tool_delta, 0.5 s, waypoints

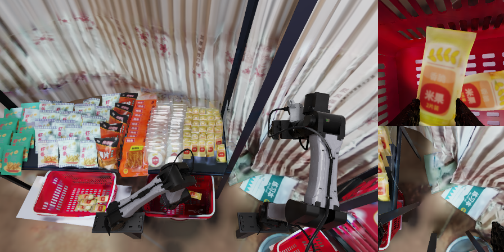R 380 663 428, -2 89 46, 100 1 1, 94. L -91 1217 337, -16 88 45, 96 24 -12, 32. Camera 1415, 2 83 56, 100 -2 0

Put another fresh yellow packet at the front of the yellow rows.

R500500500500500500501 L555588329503532521496
